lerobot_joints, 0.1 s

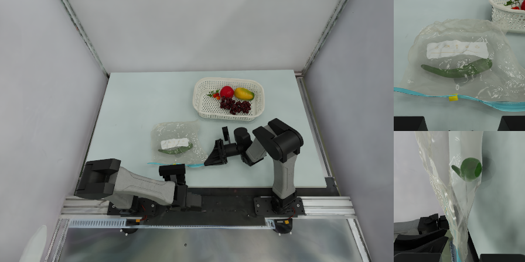R joints 30 115 28 61 -65 68, 172 -13 56, -11 98 -19, -1 -19 -98, 7. L joints -94 86 43 -63 -59 -107, 111 115 70, 86 8 -50, 9 -100 0, 25. Camera -177 1 955, 50 3 -87, 0 -100 -3
{"right_j1.pos": 29.6, "right_j2.pos": 114.7, "right_j3.pos": 27.8, "right_j4.pos": 60.6, "right_j5.pos": -65.0, "right_j6.pos": 67.5, "right_grip.pos": 10, "left_j1.pos": -93.8, "left_j2.pos": 85.8, "left_j3.pos": 43.4, "left_j4.pos": -62.6, "left_j5.pos": -58.6, "left_j6.pos": -107.3, "left_grip.pos": 34}

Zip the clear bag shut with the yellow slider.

{"right_j1.pos": 29.6, "right_j2.pos": 114.7, "right_j3.pos": 27.8, "right_j4.pos": 60.6, "right_j5.pos": -65.0, "right_j6.pos": 67.5, "right_grip.pos": 9, "left_j1.pos": -90.2, "left_j2.pos": 82.2, "left_j3.pos": 39.8, "left_j4.pos": -57.0, "left_j5.pos": -59.4, "left_j6.pos": -100.8, "left_grip.pos": 33}
